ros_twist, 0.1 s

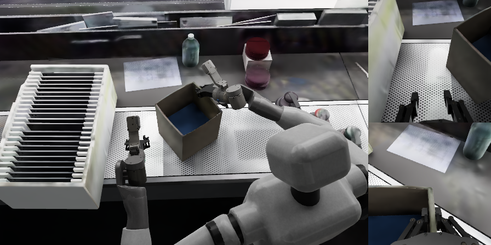R 652 24 221, 77 25 -59, 30 -95 -1, 12. L 466 349 282, 78 -19 -59, -23 -97 0, 40. Camera -171 402 1333, 51 -19 -84, -35 -94 0

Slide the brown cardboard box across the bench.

right_twist: {linear: {x: -0.111, y: -0.173, z: 0.013}, angular: {x: -0.04, y: -0.06, z: -0.47}}
right_gripper: {position: 0.000}
left_twist: {linear: {x: 0.000, y: 0.000, z: 0.000}, angular: {x: 0.00, y: 0.00, z: 0.00}}
left_gripper: {position: 0.040}
